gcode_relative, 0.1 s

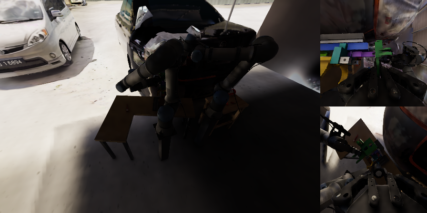R 367 8 895, 9 33 -94, 53 -81 -23, 33. L 377 130 847, 14 -99 -1, -1 -1 100, 9. Camera -509 482 1448, 66 -24 -71, -35 -94 0

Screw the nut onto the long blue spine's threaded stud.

T1 G91 G1 X0.0 Y0.0 Z0.0 A0.0 B0.0 C0.0 S0.0
T2 G91 G1 X0.0 Y0.1 Z-0.8 A0.0 B0.0 C0.0 S0.3
